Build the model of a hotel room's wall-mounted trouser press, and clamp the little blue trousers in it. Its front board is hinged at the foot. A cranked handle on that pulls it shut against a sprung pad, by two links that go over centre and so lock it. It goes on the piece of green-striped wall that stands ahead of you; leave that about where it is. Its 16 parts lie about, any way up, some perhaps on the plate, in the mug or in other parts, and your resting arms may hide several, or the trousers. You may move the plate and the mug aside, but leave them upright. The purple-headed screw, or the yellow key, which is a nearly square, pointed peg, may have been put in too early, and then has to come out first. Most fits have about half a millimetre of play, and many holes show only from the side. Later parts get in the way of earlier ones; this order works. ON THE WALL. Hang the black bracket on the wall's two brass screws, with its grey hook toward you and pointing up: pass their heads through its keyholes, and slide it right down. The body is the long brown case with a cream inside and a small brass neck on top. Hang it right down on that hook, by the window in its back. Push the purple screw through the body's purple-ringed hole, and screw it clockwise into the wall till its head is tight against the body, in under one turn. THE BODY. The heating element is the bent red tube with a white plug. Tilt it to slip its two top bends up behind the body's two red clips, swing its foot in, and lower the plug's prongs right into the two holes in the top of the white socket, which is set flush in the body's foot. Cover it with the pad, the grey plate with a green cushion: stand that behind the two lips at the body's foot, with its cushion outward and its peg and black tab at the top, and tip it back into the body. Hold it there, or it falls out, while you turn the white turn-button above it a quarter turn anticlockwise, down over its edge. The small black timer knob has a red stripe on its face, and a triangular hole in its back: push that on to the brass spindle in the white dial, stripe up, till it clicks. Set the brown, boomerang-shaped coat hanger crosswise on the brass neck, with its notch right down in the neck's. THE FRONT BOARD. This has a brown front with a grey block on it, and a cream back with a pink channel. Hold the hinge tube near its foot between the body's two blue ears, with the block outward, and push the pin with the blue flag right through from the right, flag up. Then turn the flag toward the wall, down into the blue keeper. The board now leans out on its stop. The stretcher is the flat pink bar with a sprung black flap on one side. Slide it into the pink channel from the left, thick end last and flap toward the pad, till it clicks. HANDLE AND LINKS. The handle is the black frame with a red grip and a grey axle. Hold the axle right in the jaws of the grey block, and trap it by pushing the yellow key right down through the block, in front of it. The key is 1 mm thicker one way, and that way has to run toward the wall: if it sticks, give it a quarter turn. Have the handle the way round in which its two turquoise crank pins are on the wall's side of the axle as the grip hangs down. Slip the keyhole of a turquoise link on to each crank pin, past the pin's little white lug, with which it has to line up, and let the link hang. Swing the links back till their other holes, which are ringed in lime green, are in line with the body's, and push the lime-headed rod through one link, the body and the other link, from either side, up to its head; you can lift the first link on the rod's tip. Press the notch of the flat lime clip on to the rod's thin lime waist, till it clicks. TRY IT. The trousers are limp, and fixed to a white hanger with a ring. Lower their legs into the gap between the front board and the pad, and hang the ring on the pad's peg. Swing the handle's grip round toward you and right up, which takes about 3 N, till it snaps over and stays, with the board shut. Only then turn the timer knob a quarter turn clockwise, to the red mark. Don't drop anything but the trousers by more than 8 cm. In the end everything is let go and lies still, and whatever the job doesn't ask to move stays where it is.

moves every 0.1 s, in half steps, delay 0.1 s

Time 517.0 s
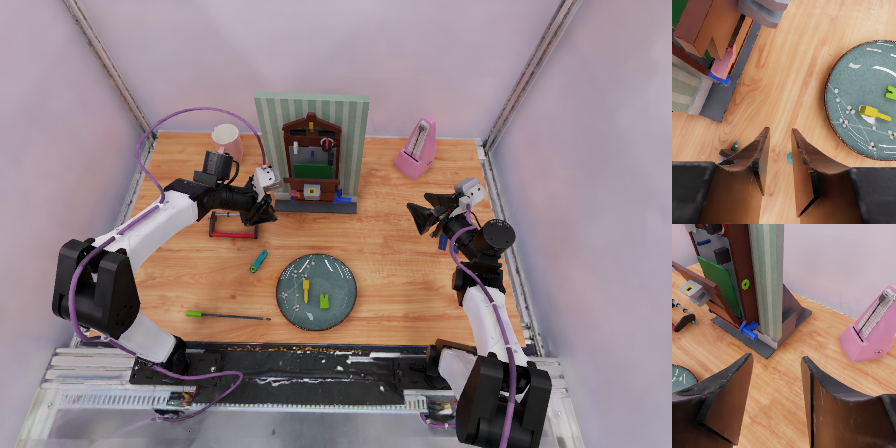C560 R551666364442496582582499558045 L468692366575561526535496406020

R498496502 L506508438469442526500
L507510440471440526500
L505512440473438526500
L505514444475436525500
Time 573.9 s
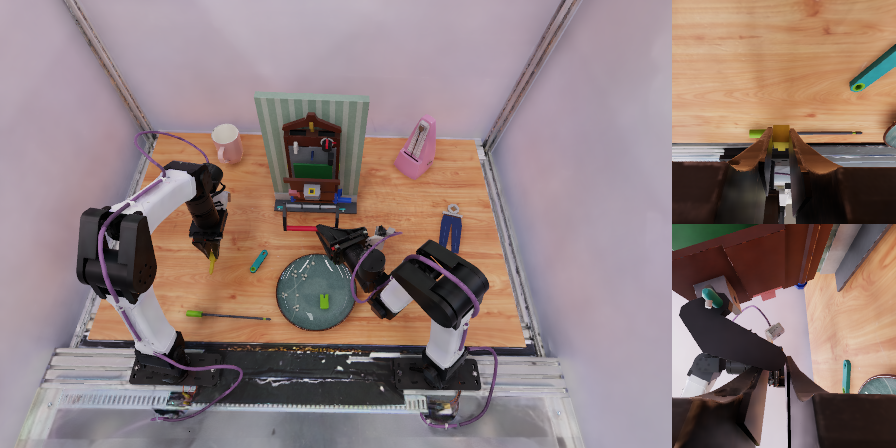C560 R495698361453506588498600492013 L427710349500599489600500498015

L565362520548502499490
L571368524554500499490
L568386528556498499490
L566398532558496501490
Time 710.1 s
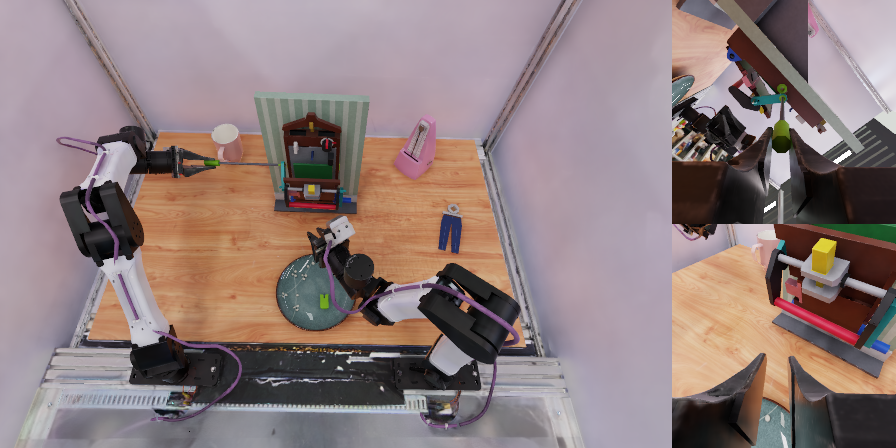C560 R491690356445499583583500555019 L425680401589533530501431572015

L502486498504502492490
L502486500504502494490
L500488500
L500492500
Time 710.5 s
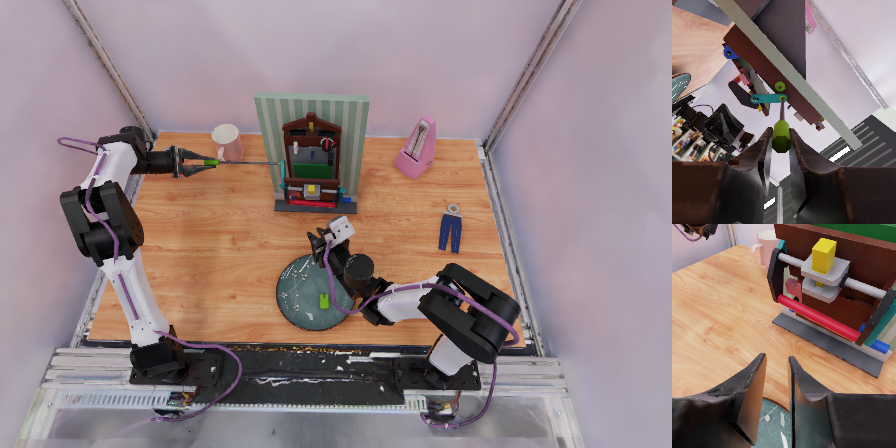C560 R491690356445499583583500555019 L426679400590531530500430572015

L500492500
L498494500
L498496502
L498496502
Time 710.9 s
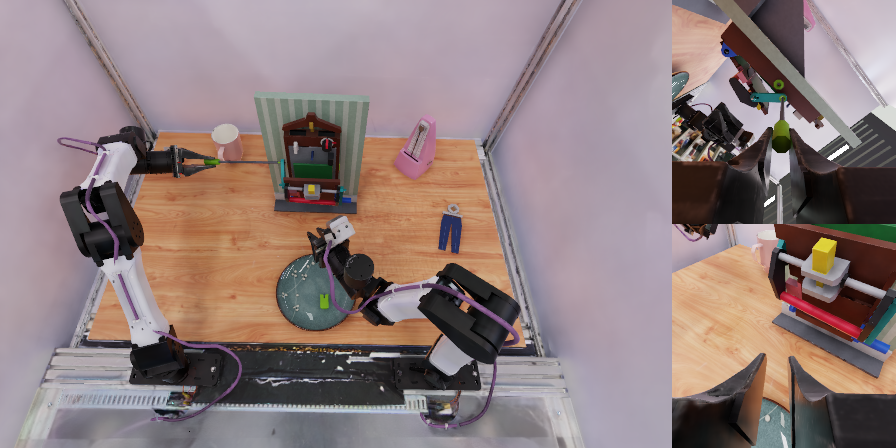C560 R491690356445499583583500555019 L426679400590530530499430571015

hold
hold
hold
hold
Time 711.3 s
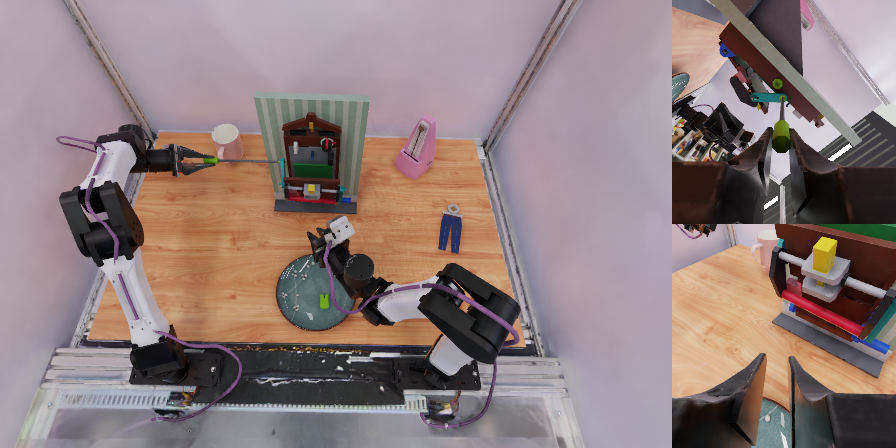C560 R491690356445499583583500555019 L426678401590530531500429570015

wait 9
L506504500
L512504499
L512504499
L512504497
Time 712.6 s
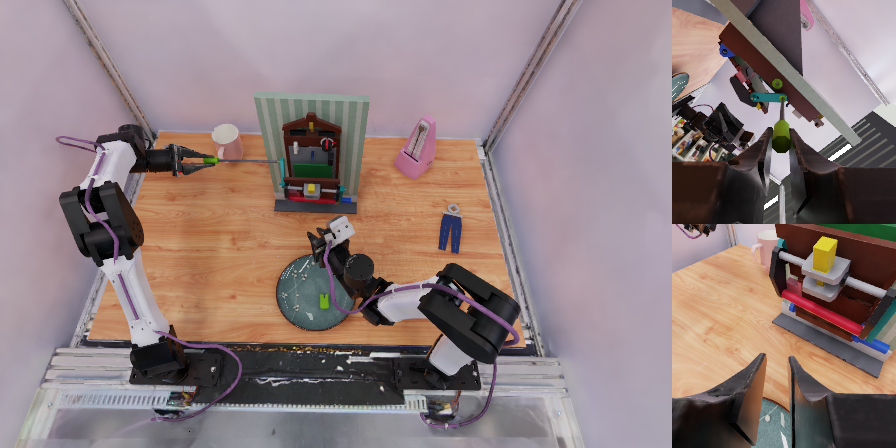C560 R491690356445499583583500555019 L425678401590530531500429570015

L512502497
L512500495
L512500495
L512498495
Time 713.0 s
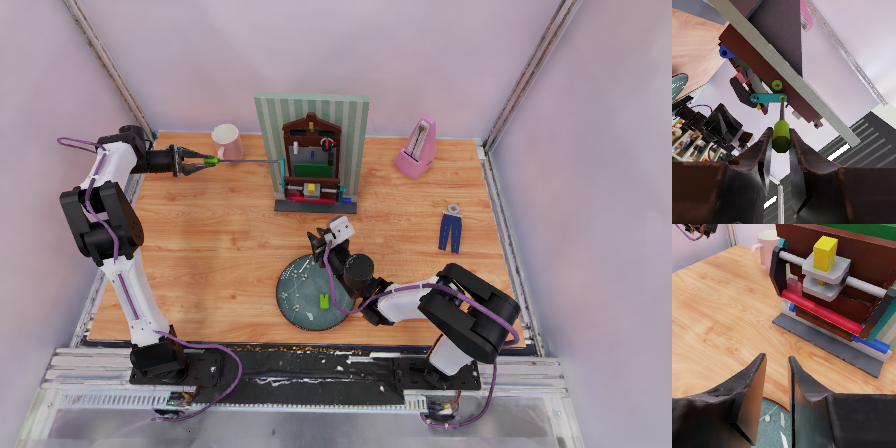C560 R491690356445499583583500555019 L425679401590529531499429571015

L510494497
L506490498
L504490498
L504494498
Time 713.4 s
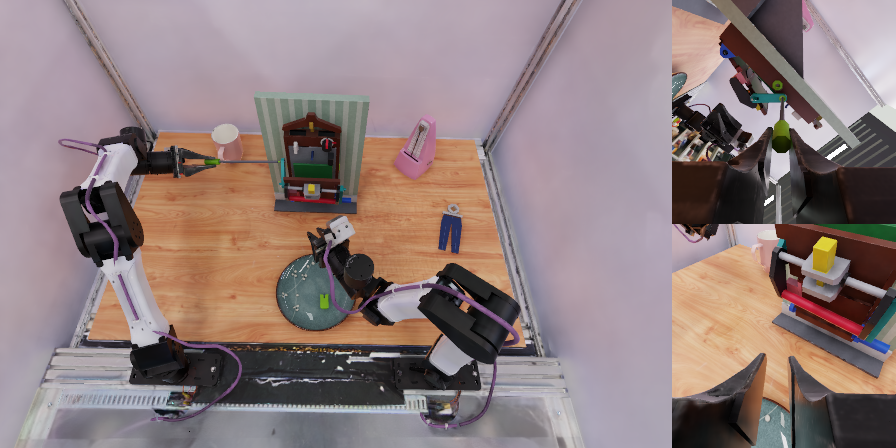C560 R491690356445499583583500555019 L426679401591529531498430571015

hold
hold
L500506500
L500504500
L500504500
L500504500
L500504500
L500504500
L500504500
L500504500
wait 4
L502502498
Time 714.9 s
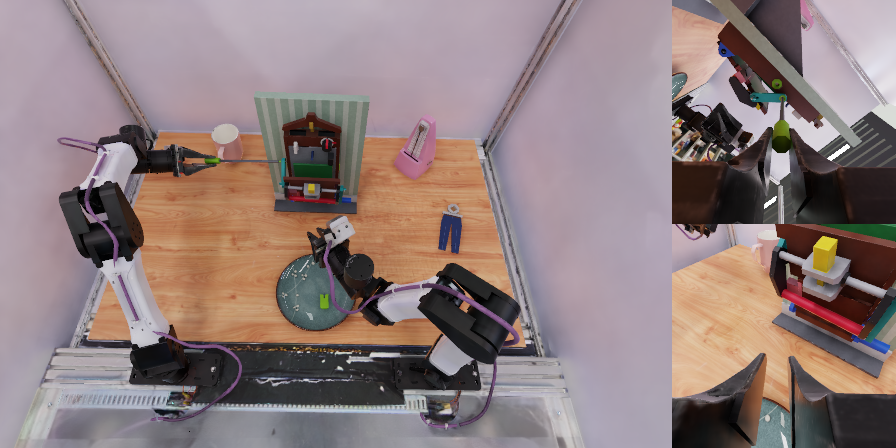C560 R491690356445499583583500555019 L426678401590530531499429571015

L506500498
L508498498
L510494497
L512490497
L516488497
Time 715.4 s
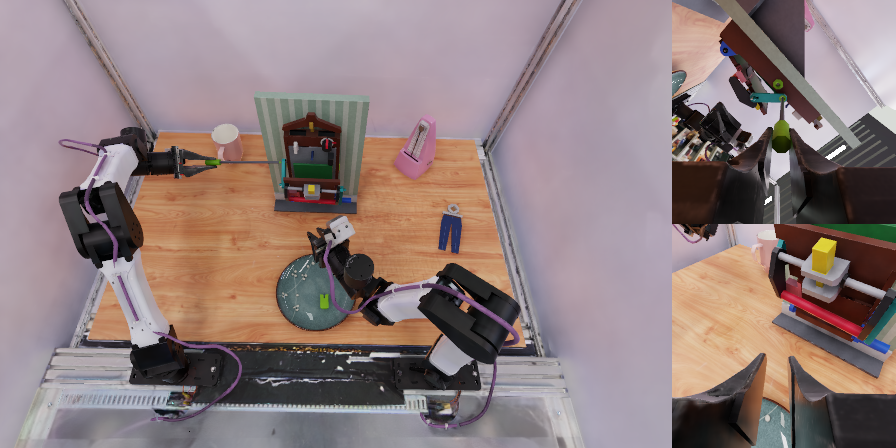C560 R491690356445499583583500555019 L426679400590530531498431572015

L514490499
L514490501
L514490501
L516492501
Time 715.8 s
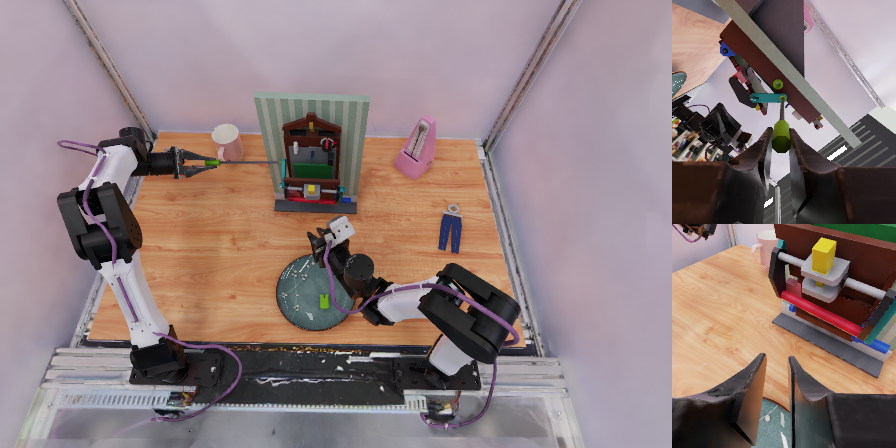C560 R491690356445499583583500555019 L426678400590530532498430572015

L516492501
L514492501
L514492499
L514492499
L514494497
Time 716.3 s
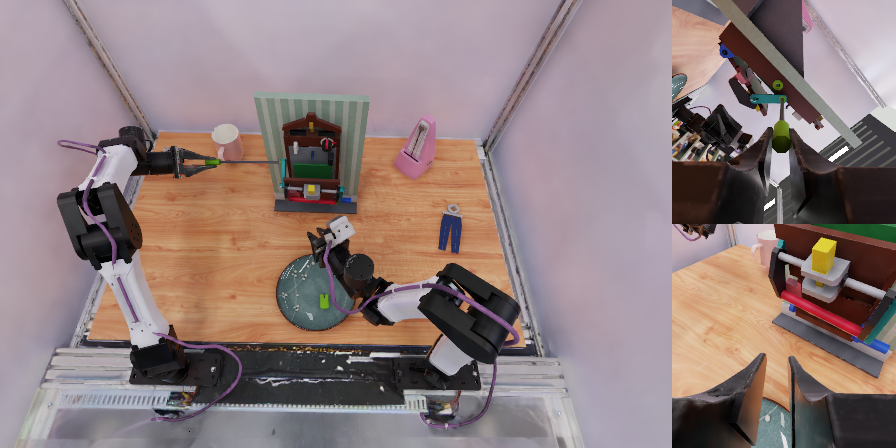C560 R491690356445499583583500555019 L426678400590530532498429571015

L508494500
L502494500
L496496502
L492496504
L486500507
L486506505
L486514507
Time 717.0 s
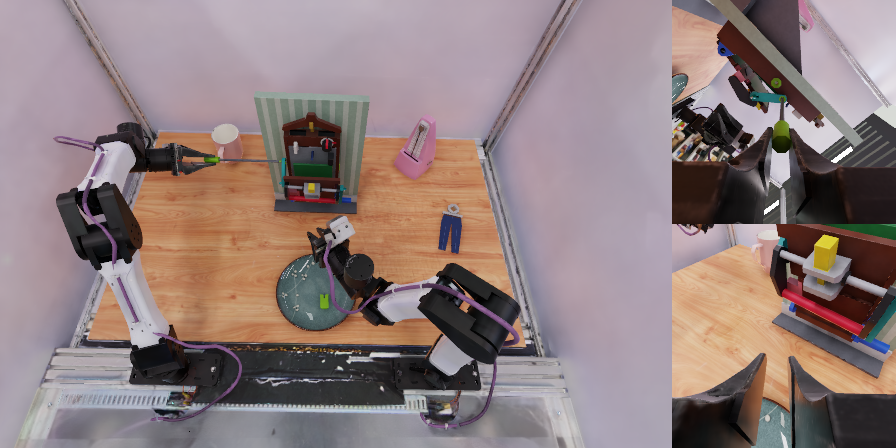C560 R491690356445499583583500555019 L427676400589531532501428569015

L486522507494500494490
L484524507494500494490
L484524509494500494490
L484524509494498494490
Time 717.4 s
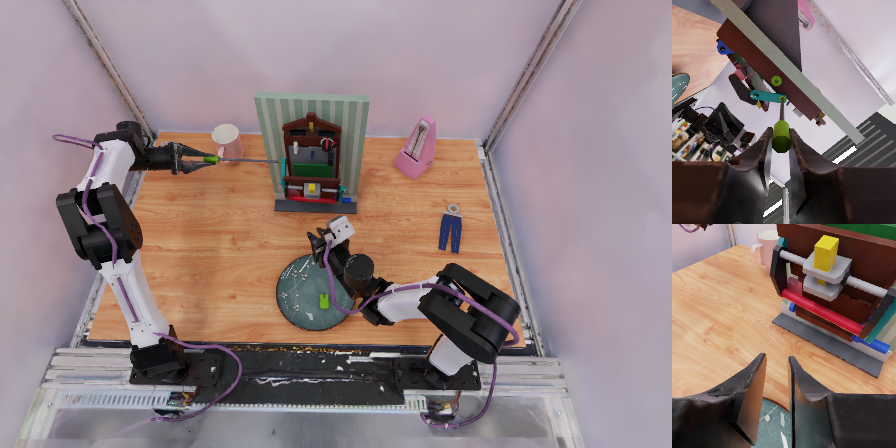C560 R491690356445499583583500555019 L427675400590532531502427569015

L488522507496498494490
L492514502498500494490
L492506500
L494504500
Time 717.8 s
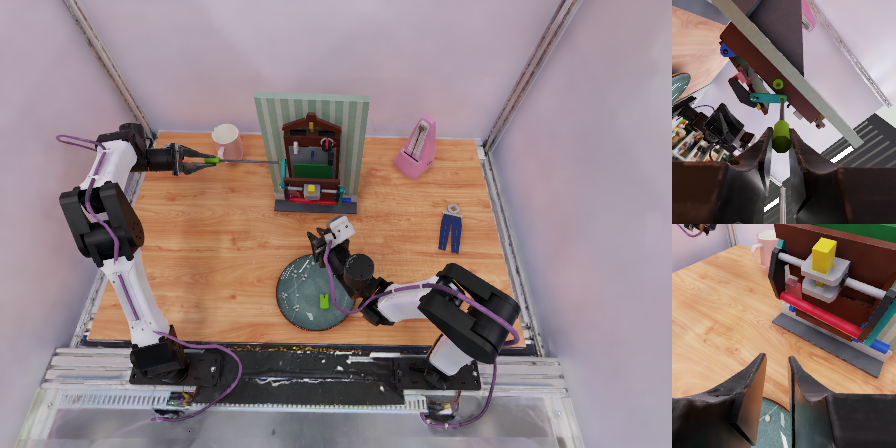C560 R491690356445499583583500555019 L426677401590531530501429570015

L494502500
L494496500
L496494500
L498494500
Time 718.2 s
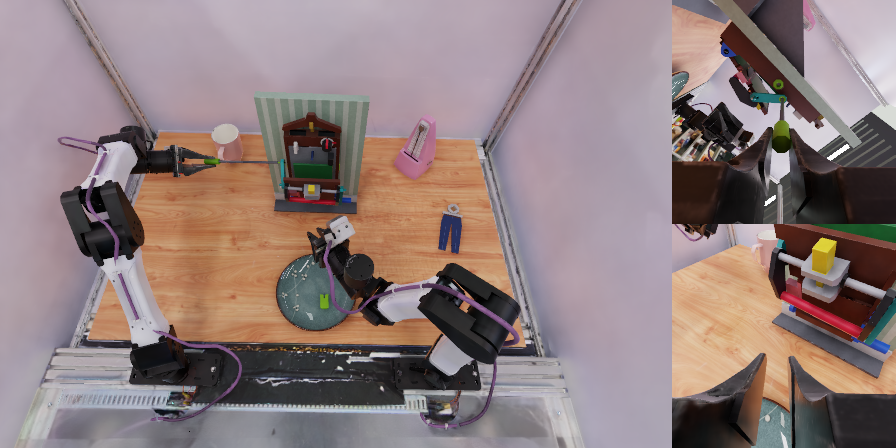C560 R491690356445499583583500555019 L426679401591530530500430571015

L498496500
L498496500
L500496500
L500496500
L500496500
L500496500
L500496500
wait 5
L498496500500498504490
L496496498500498508490
L496496498500498508490
L498496498500498506490
L498496498500498508490
L496496498500498508490
L498496498500498506490
L498496498
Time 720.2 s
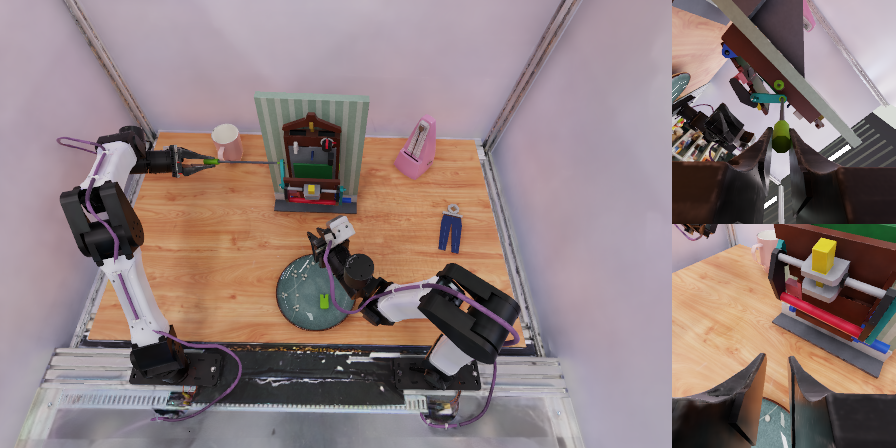C560 R491690356445499583583500555019 L425679401590531531500429571015

L502494498
hold
hold
L502506500
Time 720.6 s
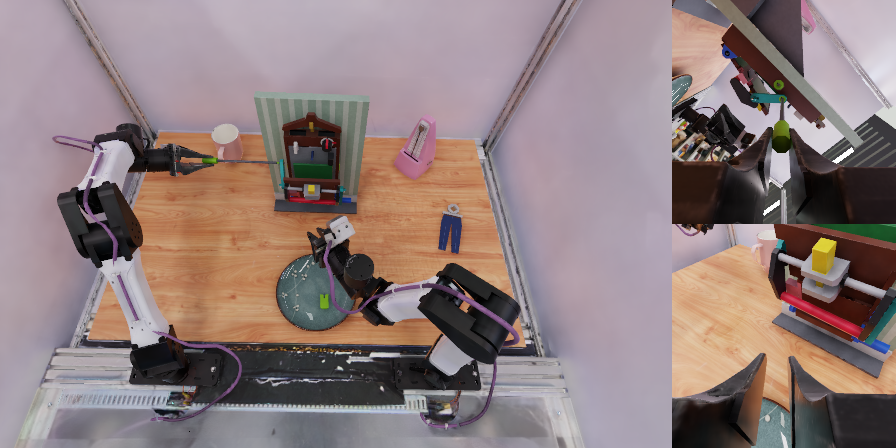C560 R491690356445499583583500555019 L425677400589532531501428570015

L502506500
L502506500
L502506500
L502506500
L502506500
L502506500
L502506500
L502506500
L502506500
L502506500
L500506500
L500504500
L502504500
L500504500
L500504500
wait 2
L506504500
L510504501500502500490
L512502499
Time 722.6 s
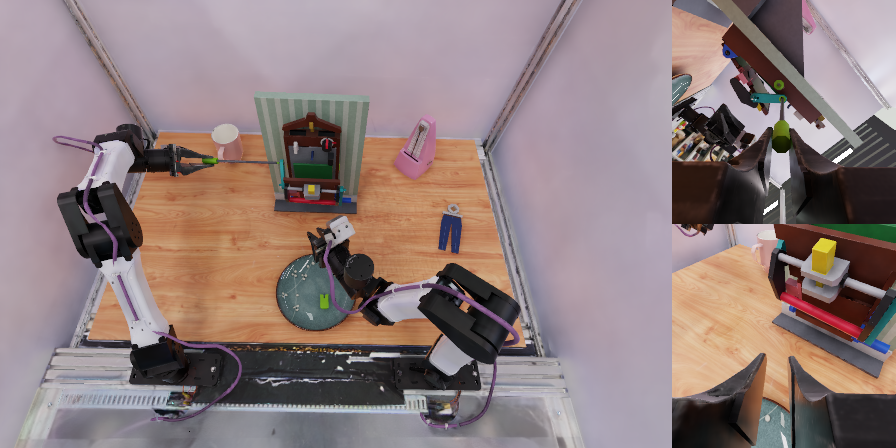C560 R491690356445499583583500555019 L425678400589532531501429571015

L512498501
L510498503
L510498501
L508494504
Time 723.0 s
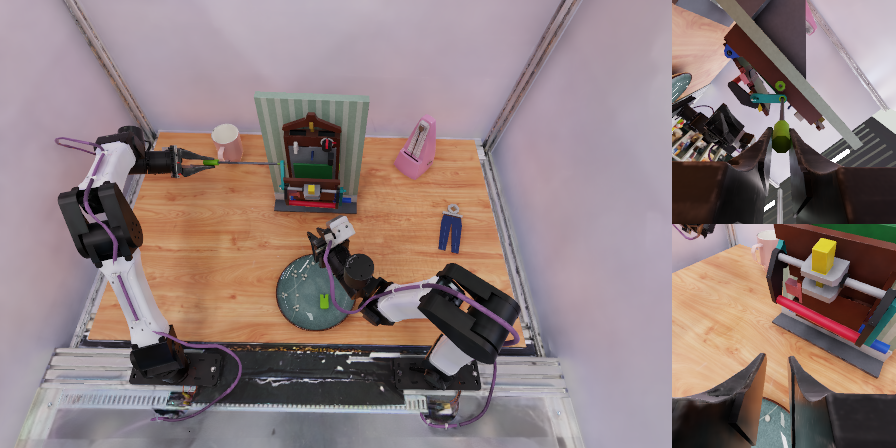C560 R491690356445499583583500555019 L425679400589532531500430572015

L506494502
L504492502
L506492502
L504492502
L504494502
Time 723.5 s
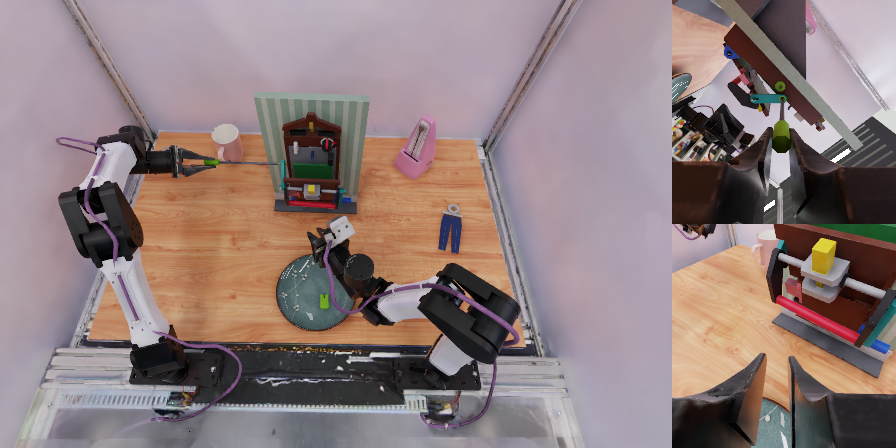C560 R491690356445499583583500555019 L426679400590532531500430572015

L502494500
L500494500
L498494500
L500494500
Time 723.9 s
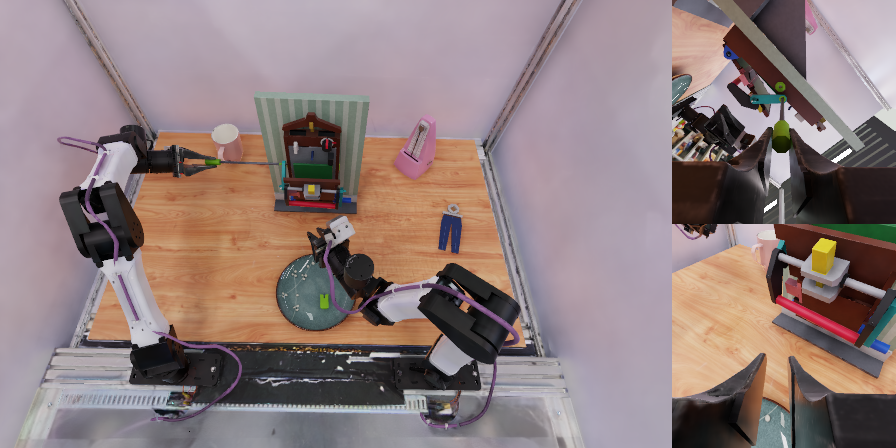C560 R491690356445499583583500555019 L426679400590532531501430571015

L500494500
L500494500
L500494500
L500494498
L500494500
L500494500
L500494500
L500496500
L500496500
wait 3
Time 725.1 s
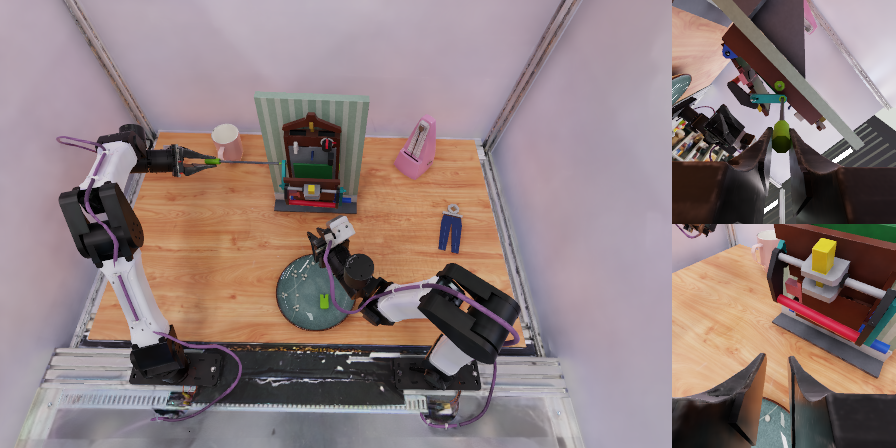C560 R491690356445499583583500555019 L426678400590532531501429571015

hold
L502500500
L506498498
L508498498
L510498495
L514500495
L516502493494500498490
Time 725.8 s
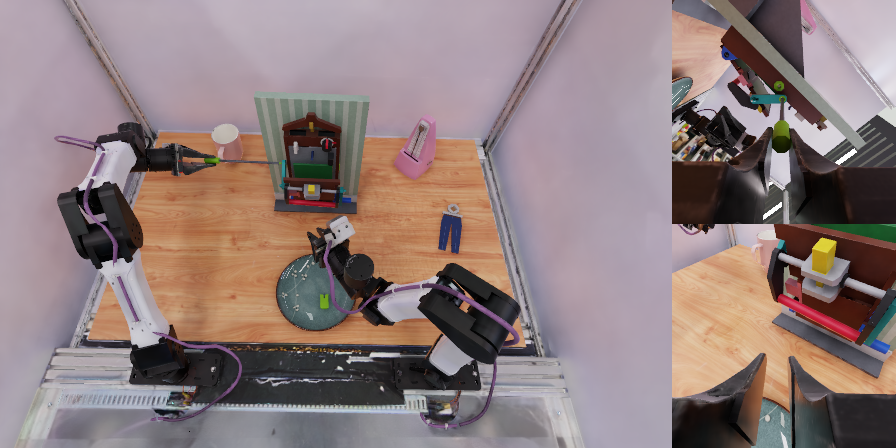C560 R491690356445499583583500555019 L426677400589533532502427569015

L516504495494502496490
L516504495494502496490
L516504495494502496490
L516504495494502496490
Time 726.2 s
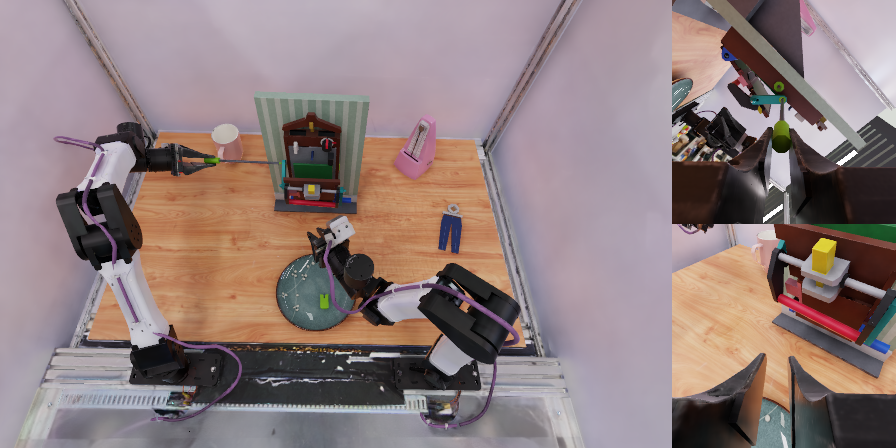C560 R491690356445499583583500555019 L426677400588533533502427569015

L516504495494502496490
L516502495494502496490
L516500495496504496490
L516500495496504496490
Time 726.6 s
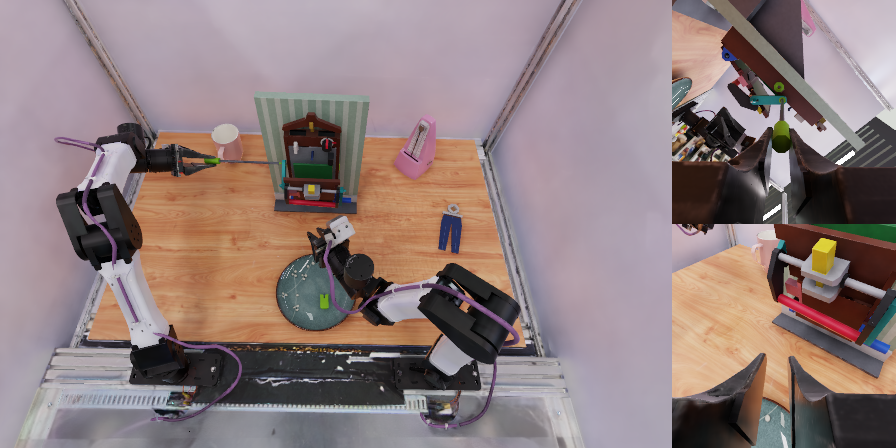C560 R491690356445499583583500555019 L426678400588533533501428570015

L514500495
L508502496
L502502498
L496504498
L494502502
L482508503
